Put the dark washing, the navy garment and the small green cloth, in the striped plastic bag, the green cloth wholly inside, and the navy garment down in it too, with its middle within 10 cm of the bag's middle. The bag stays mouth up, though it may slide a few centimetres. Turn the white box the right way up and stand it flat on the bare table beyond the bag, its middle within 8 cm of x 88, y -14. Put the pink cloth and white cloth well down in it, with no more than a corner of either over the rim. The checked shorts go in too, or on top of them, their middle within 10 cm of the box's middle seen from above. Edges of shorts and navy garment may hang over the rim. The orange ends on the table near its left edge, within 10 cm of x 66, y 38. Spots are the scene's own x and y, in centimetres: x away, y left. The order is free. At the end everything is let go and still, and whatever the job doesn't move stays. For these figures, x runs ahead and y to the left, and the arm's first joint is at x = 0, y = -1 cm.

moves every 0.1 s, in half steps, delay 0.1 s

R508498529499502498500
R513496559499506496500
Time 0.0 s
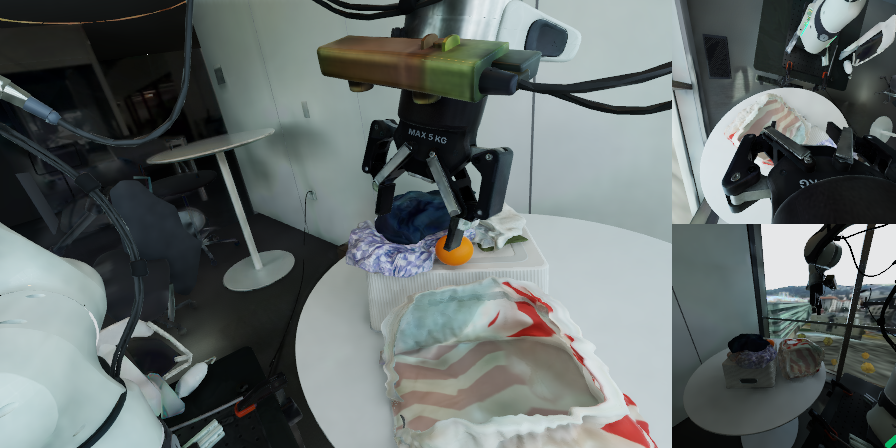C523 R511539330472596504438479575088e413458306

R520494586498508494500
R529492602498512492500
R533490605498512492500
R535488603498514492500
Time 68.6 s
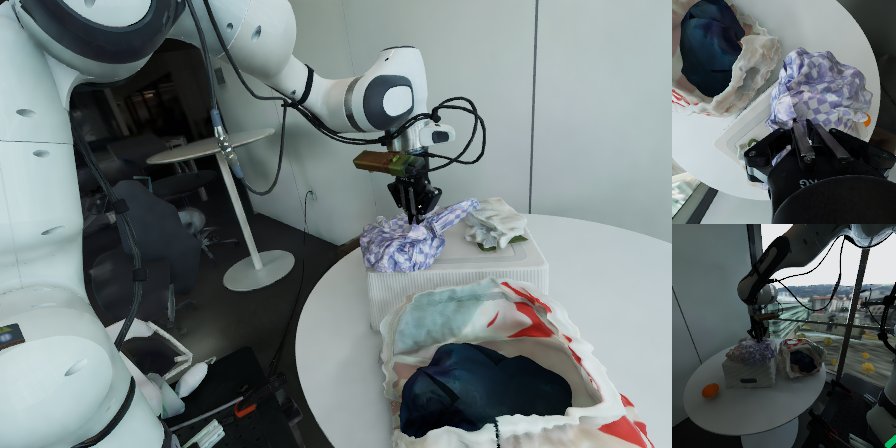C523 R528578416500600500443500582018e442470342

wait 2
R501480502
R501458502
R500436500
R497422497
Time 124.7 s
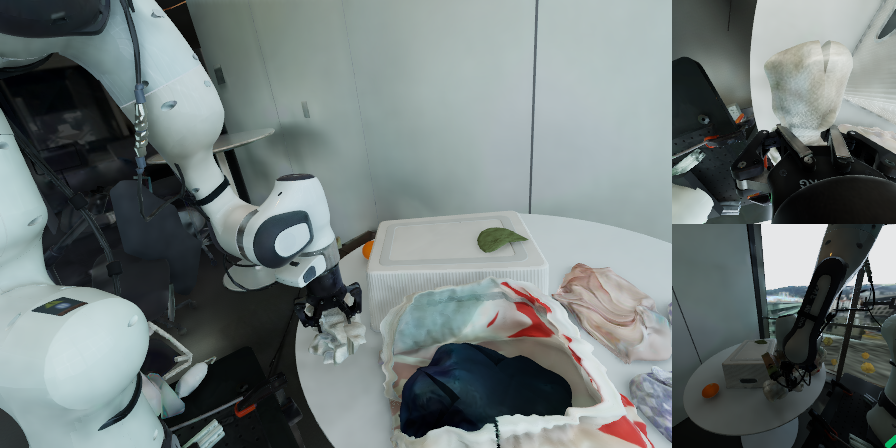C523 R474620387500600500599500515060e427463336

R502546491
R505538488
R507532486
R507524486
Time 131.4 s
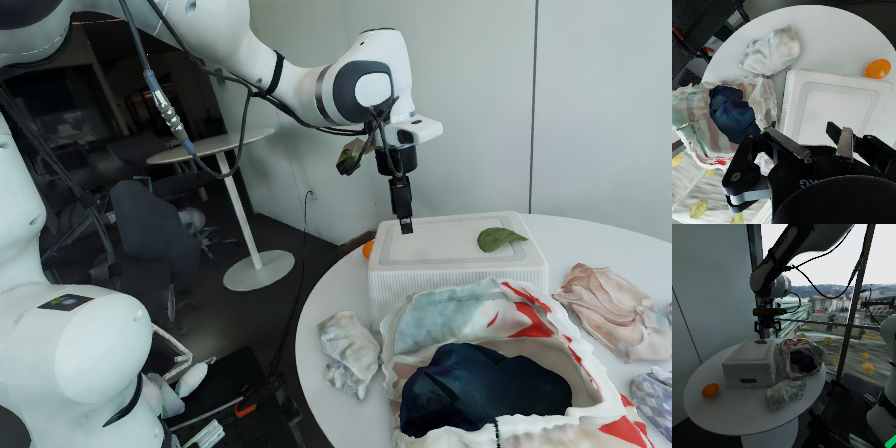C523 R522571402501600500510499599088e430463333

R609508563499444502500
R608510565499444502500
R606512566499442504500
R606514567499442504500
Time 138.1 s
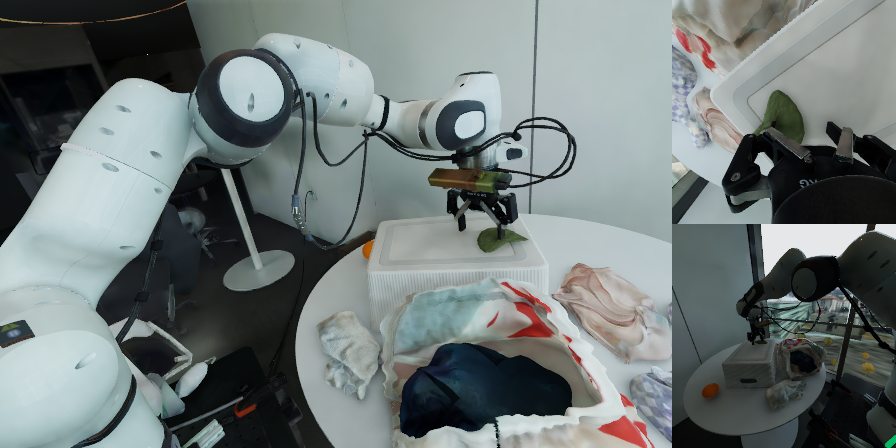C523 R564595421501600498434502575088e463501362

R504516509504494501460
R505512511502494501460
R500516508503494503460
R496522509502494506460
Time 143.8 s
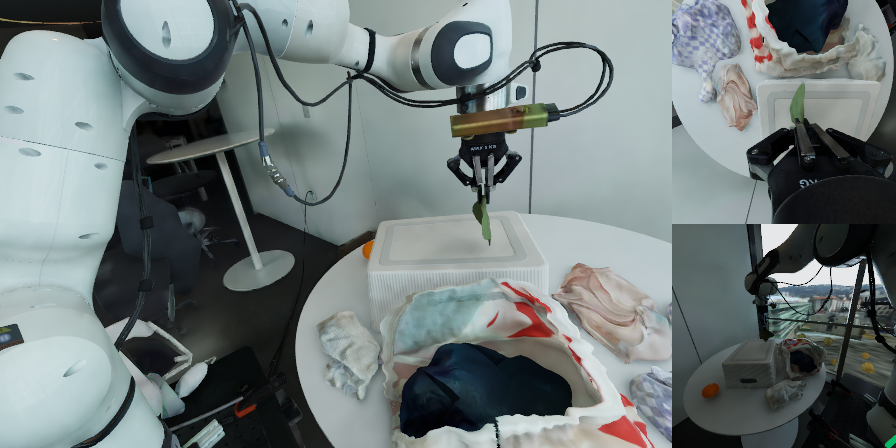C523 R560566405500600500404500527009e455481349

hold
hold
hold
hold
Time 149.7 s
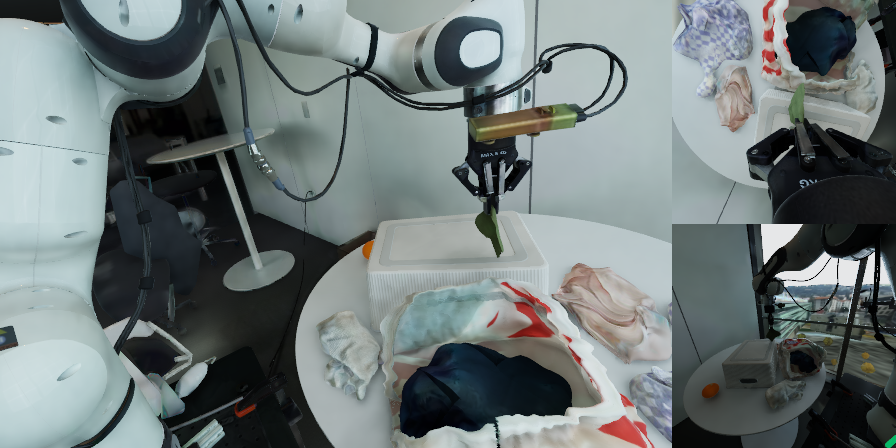C523 R558566391498600498400498503009e452476343

R459494399505442497491
R459496399505442497491
R459496399505442495491
R460496401505442495491
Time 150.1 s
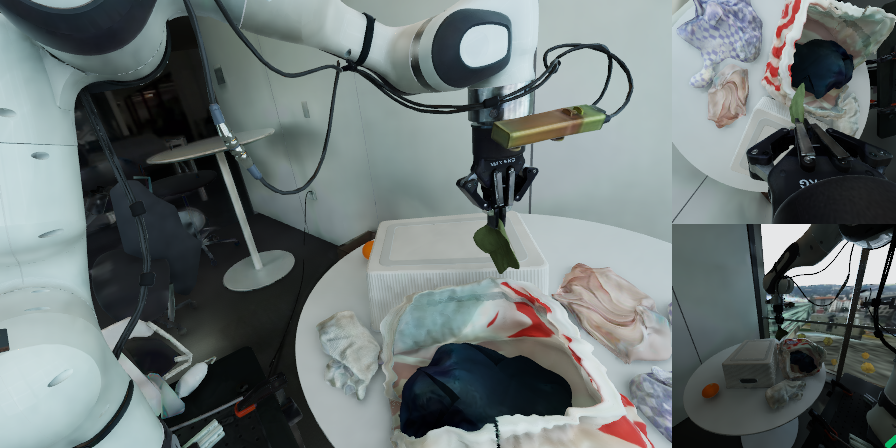C523 R554566376498600498403497477009e447470335

R460496401505442495491
R460496401505440495491
R462496400503440495491
R462496402503442495491
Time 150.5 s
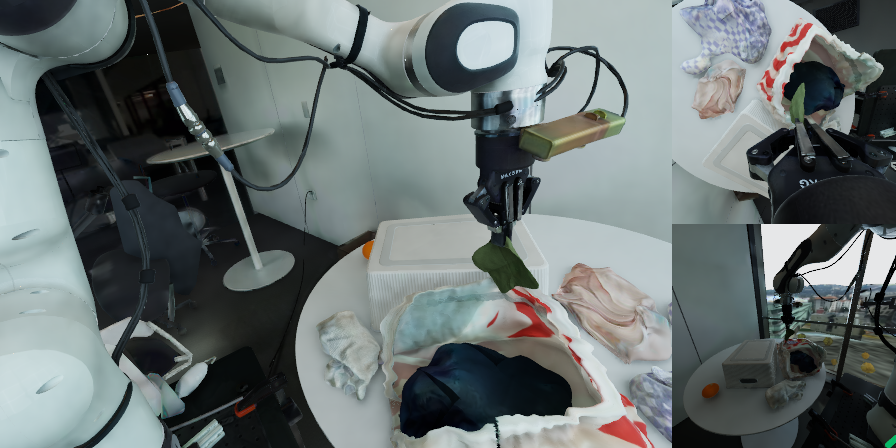C523 R550566361497600498412497452009e442466328

R465496404505442495491
R465496404504442493491
R465496404504442493491
R465502404504440493491
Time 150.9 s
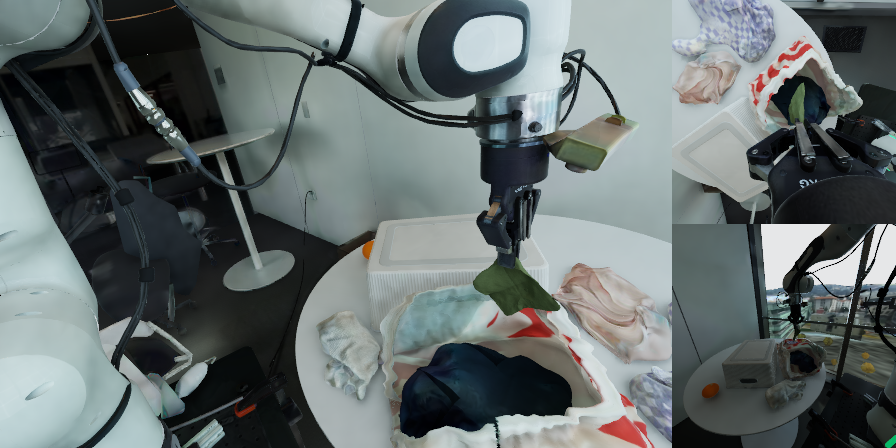C523 R546566347497600498427497431009e437463321

R466508408504436493491
R469532419502444493491
R471552429502452493491
R474564441503460495491
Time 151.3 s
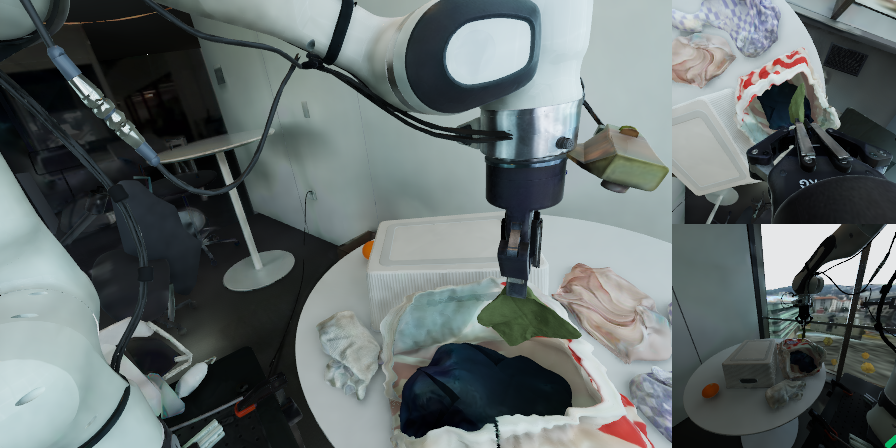C523 R542568333498600499447498415009e433461316

R481578459503472495491
R490586476502482493491
R497594488502488493491
R501602496503490495491
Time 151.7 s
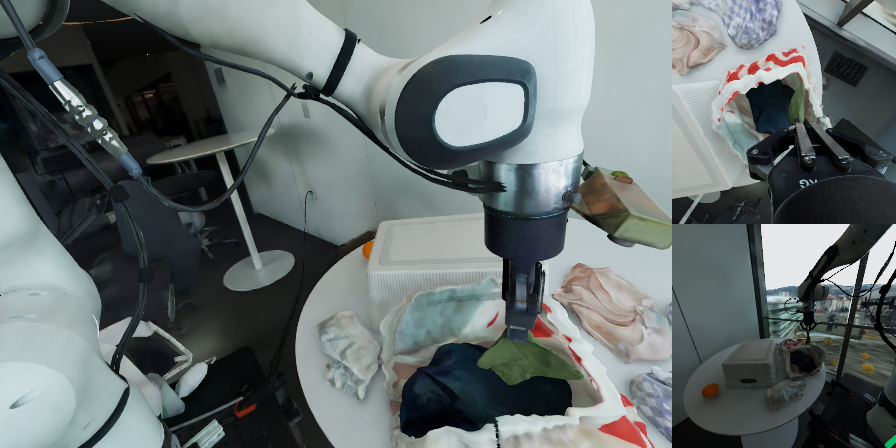C523 R539579327498600499457498410009e434461316

R504604499503492497491
R506598498503494497491
R508576498503496495491
R508564500503496495491
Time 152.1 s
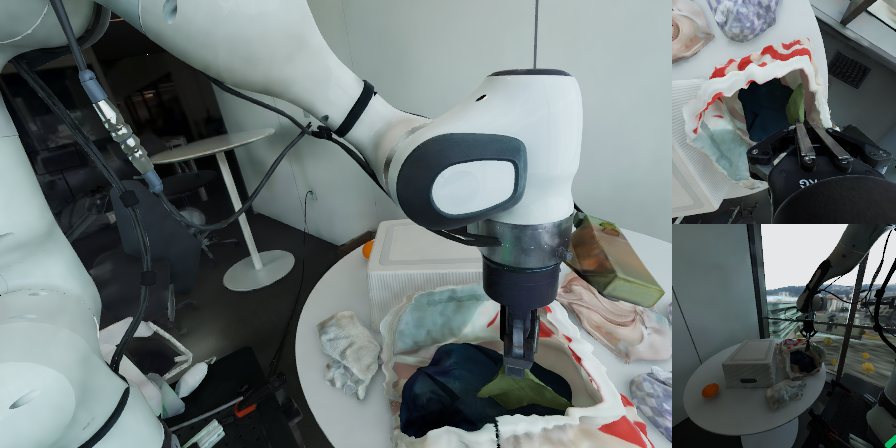C523 R538593326498600498459497409009e440464319

R507552502505496495491
R505546505505494497491
R503540503505494497491
R505534503505494495491
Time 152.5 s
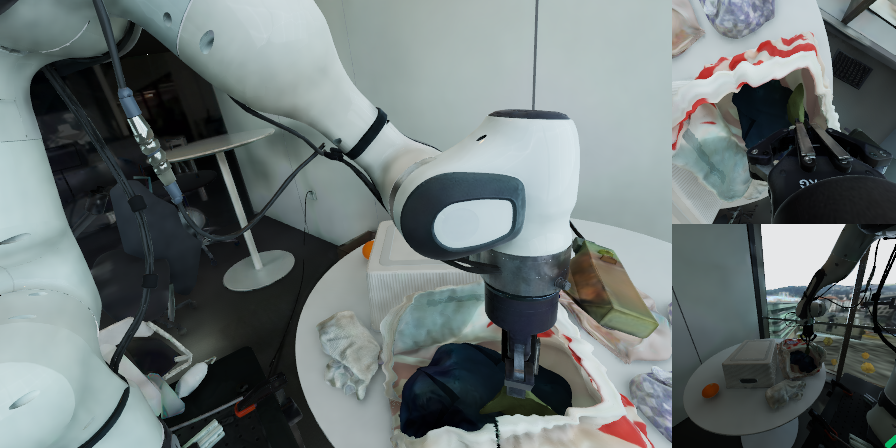C523 R539601326498600498458497409009e445466322

R505530503505496495491
R503526503505496495491
R502526501505496497491e514504484
R502524501505494497491e514504482
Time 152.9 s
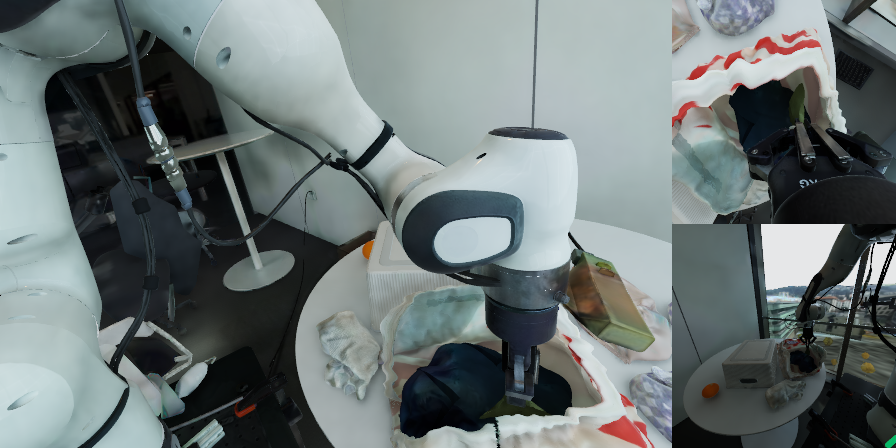C523 R539605326498600498459497409009e447467324

R502524499505496497491
R503516497503494495536
R504512499503494495536
R502506501503494495535
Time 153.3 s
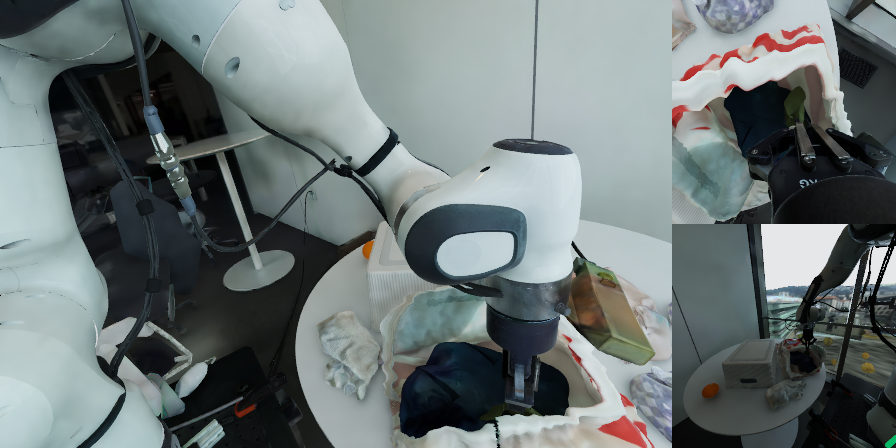C523 R539607326498600499458498409014e449468322

R502504501503494495526
R504504499503494495517
R504504499503494495507
R499502498501494496500
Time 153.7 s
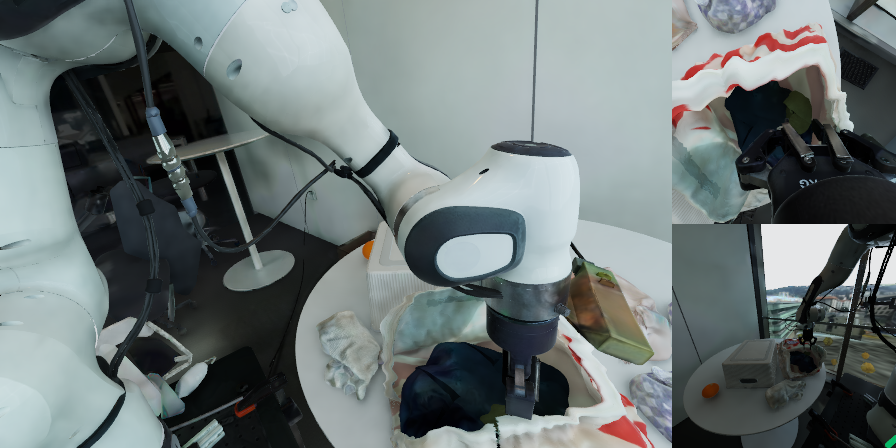C523 R539608327499600499459499409045e449468322

R498502499
hold
hold
R498496501
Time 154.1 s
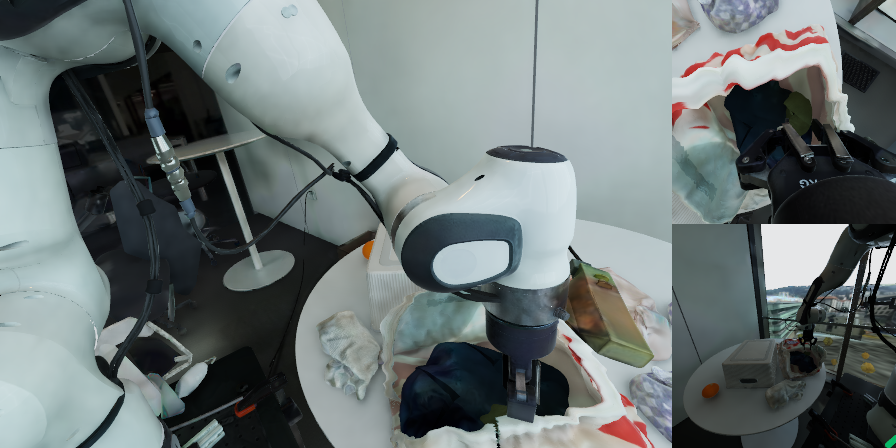C523 R539609326500600500461500408045e449468322

R500496500
R500496500
R500496500
R500496500
R500496500
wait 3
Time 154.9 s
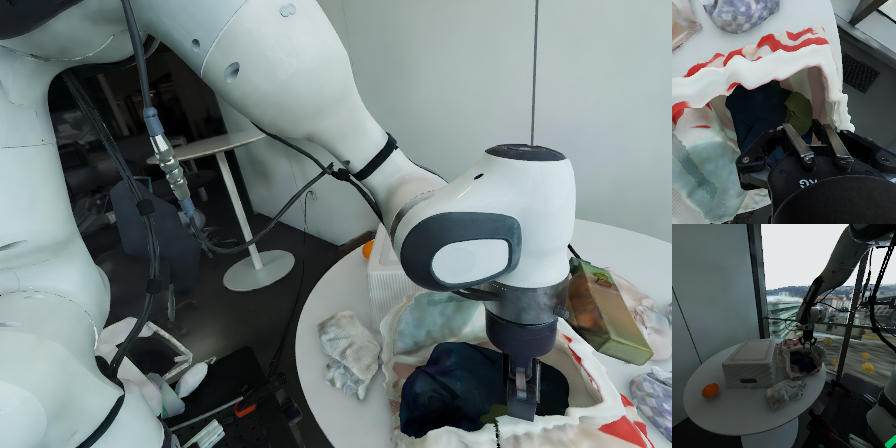C523 R539608327501600500461500408045e449468322

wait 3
R498456499
R498410499
R496370501
R494344502
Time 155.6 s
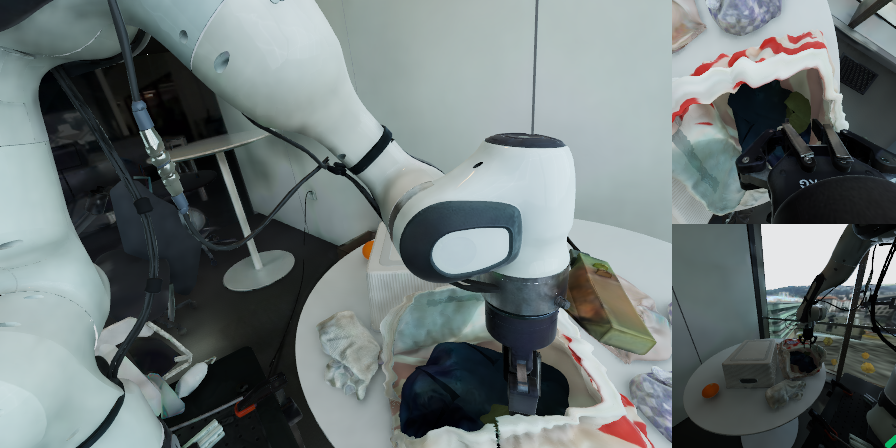C523 R540603326501600500462500407045e446466320

R483342521
R471352539500506500500
R458396562499508496500
R450434579497508490500
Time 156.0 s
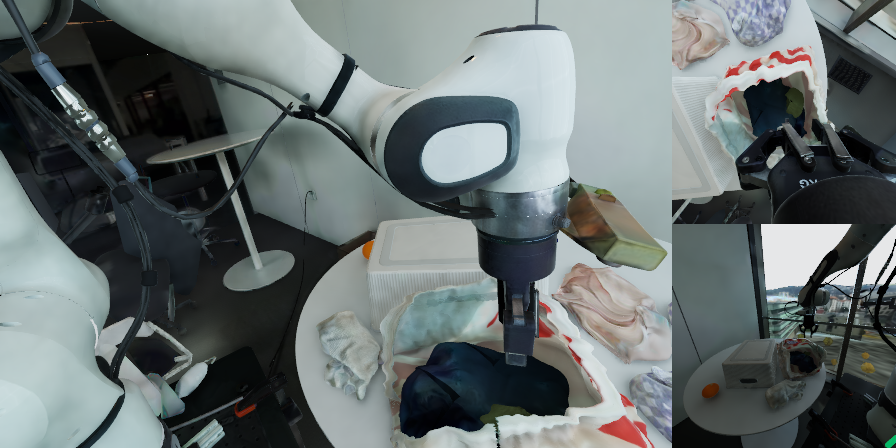C523 R538580329502600500462501407045e432461315

R445466584497506488500
R440492586497506488500
R444504587496506486500
R446508586498508486500
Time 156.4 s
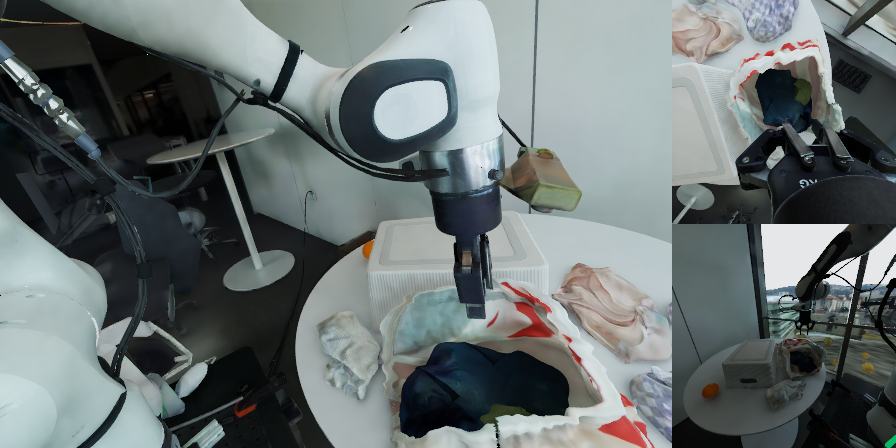C523 R531574340507600498461501408045e422459313

R448510588498508486500
R448510588500506485500
R450508587500506484500
R450508587500506484500
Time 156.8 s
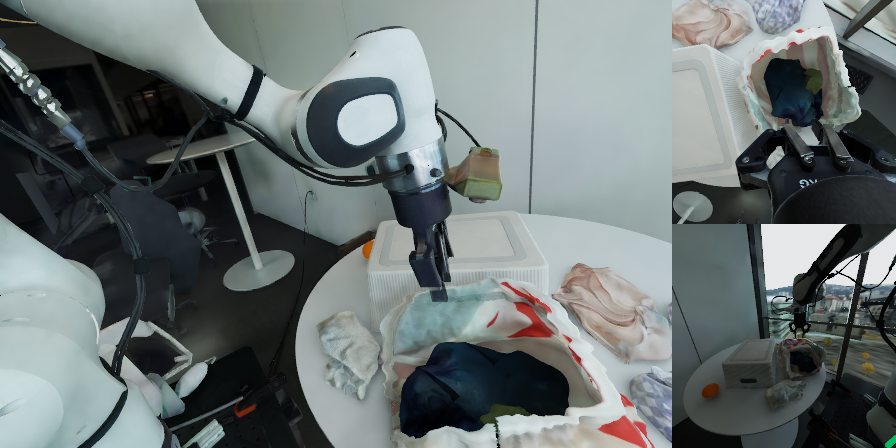C523 R523575353514599496460502408045e417458313

R450508587500508484500
R450506587502508485500
R451506589502506485500
R451506589502506485500
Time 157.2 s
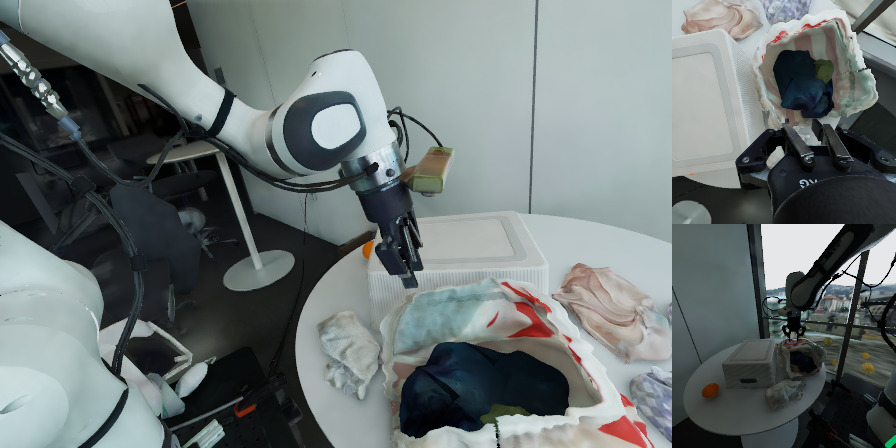C523 R515576365521598494459503409045e413458313

R453508589500506485500
R451508591500506485500
R453508591502506485500
R454510593502506485500
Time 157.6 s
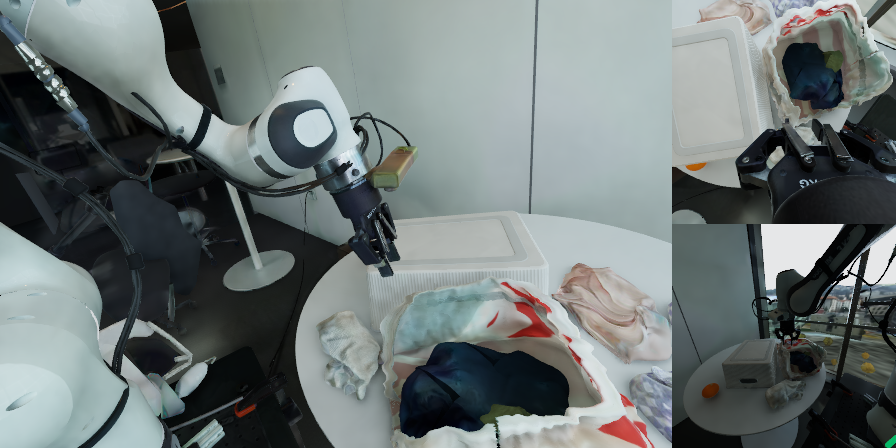C523 R507577377528596492459504409045e411458315

R454512595503508487500
R453514597503508487500
R455516598503506489500
R456514602501506489500
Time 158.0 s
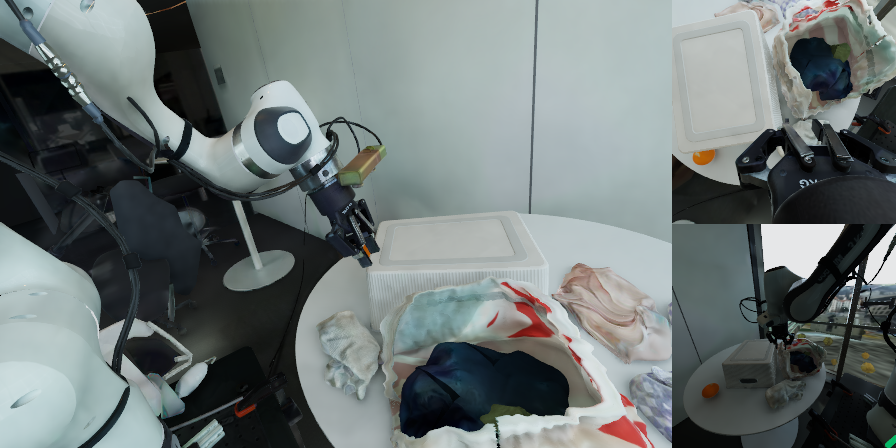C523 R499578389536593491459507409045e410458317

R459514604501506489500
R459514604499508490500
R457514604499508490500
R457514604499508490500
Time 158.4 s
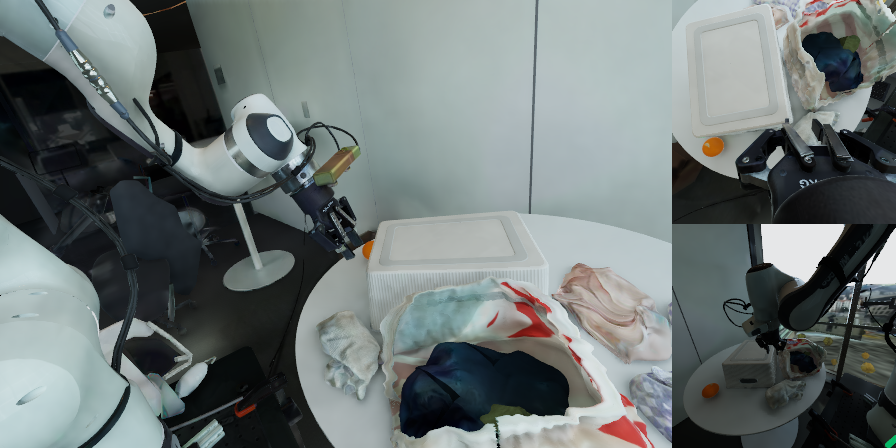C523 R491579401543590491459510409045e411459321

R457516604499508490500
R457520606499510490500
R458524608497510490500
R458526608497510490500
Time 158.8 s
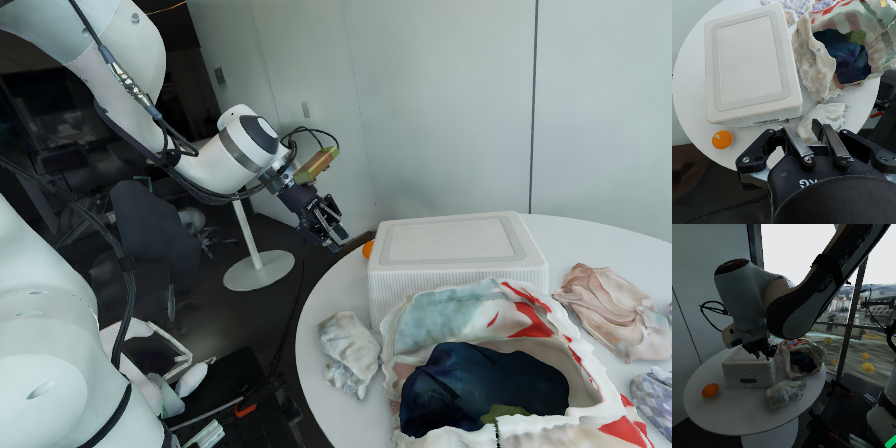C523 R484579413549587490459512410045e416460327

R466542606496508486500
R473556604493506481500
R479568601493506479500
R488580590487502472500
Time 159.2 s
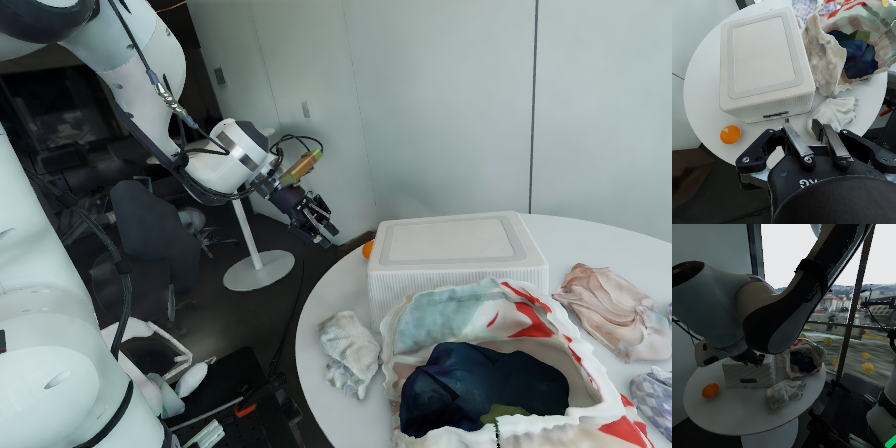C523 R479582425557581487460514409045e423463337

R500586579481500466500
R511596565477498460500
R521604557474496457500
R529612548474496457500
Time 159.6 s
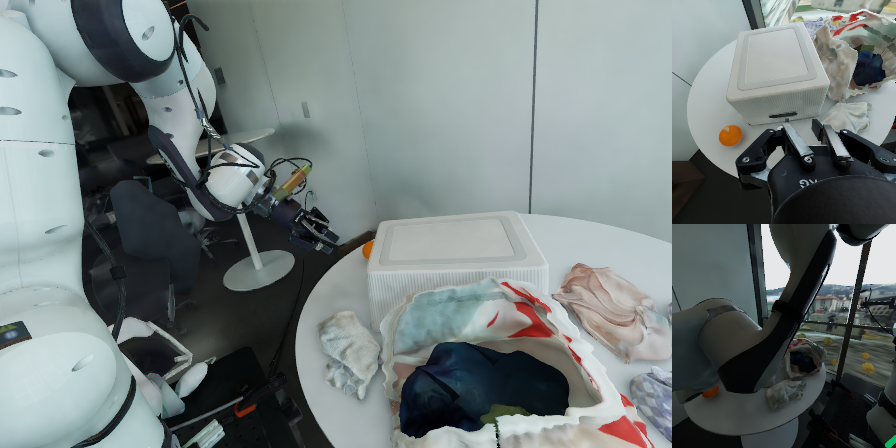C523 R479591433572567482466511407045e431472352

R533612539475496459500
R525588533484500469500
R524578527485500473500
R521566526487500474500
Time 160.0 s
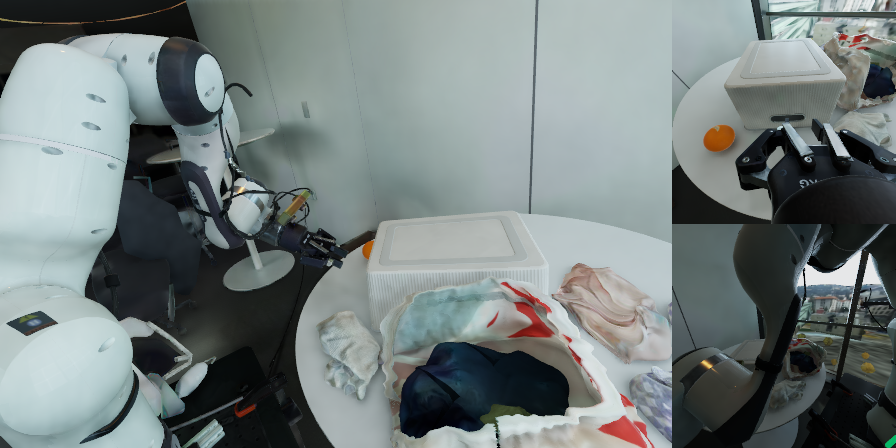C523 R483604436584550478472505404045e435485368

R521558524489498474500
R516556521490498478500
R511552518491500480500
R508546514494500483500
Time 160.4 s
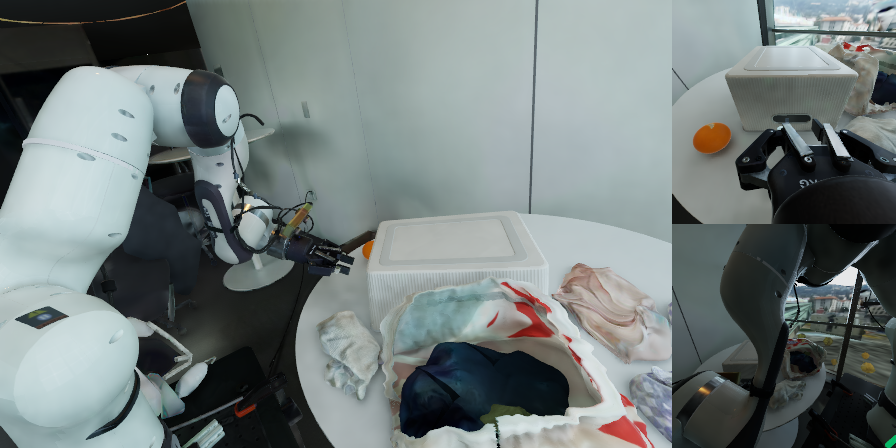C523 R487610438589539477475502403045e435493375

R508540514496500485500
R505536513496500485500
R505534511496500485500
R505534511496500486500
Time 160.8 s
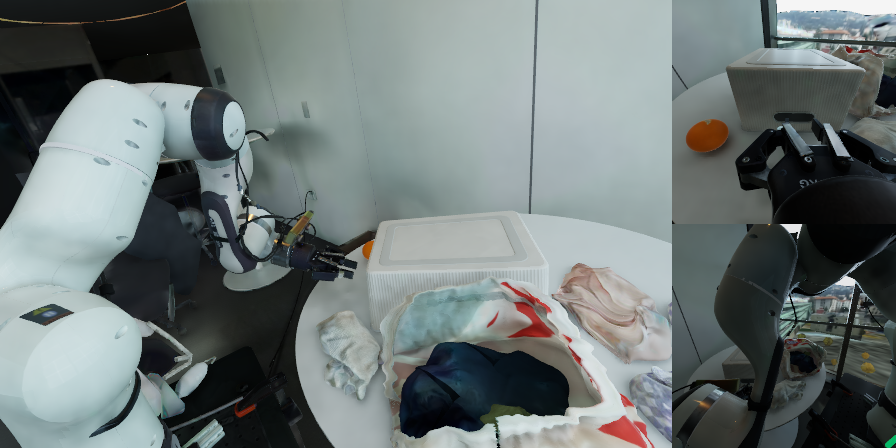C523 R488614439591533477476500403045e434498379

R503534510496500486500
R500528508497502490500
R500522508500502492500
R498518507500502494500
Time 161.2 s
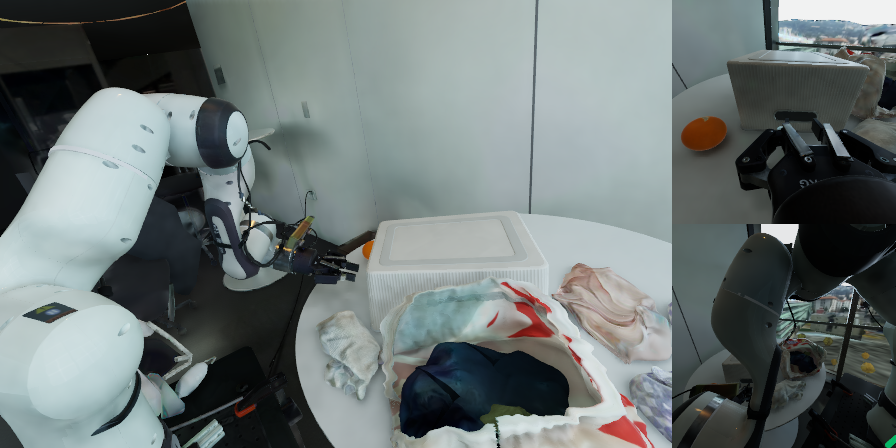C523 R489616439593530477477499403045e434502381

R498516507500502494500
R497516505500502494500
R497516505500502494500
R495516505
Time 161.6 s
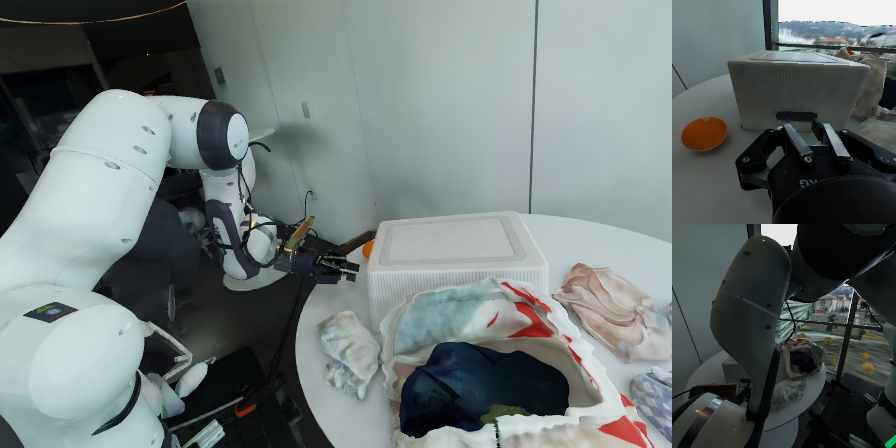C523 R489617439593529477476499403045e433503382

R497512503
R498508501
hold
hold
